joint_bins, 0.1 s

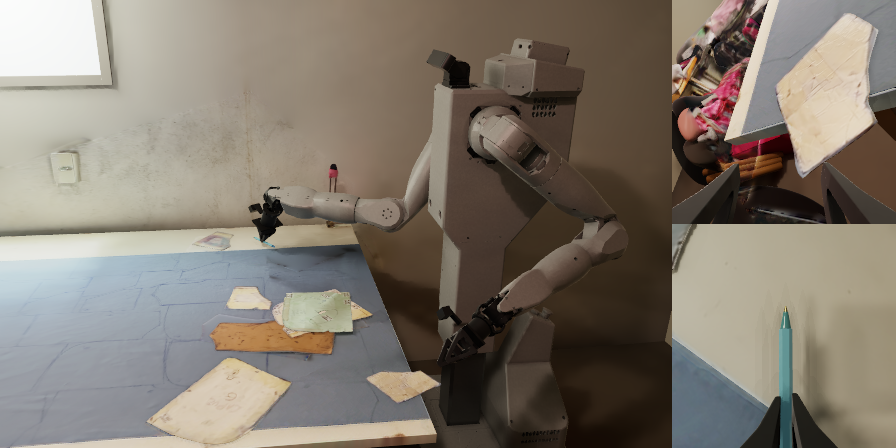R joints -32 12 -31 69 -23 -52 -57, 704 -402 37, 26 -37 -89, -81 -58 0, 7. L joints -51 1 28 -120 -23 8 -2, 236 520 51, 80 50 -34, 13 -69 -71, 50. Torso joints -278. Base. Head 0 60. Camera 644 1764 884, -10 -93 -34, -99 10 0

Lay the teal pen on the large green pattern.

127 129 128 131 125 127 126 0 128 128 128 128 128 128 128 142 128 128 128 128 128 128
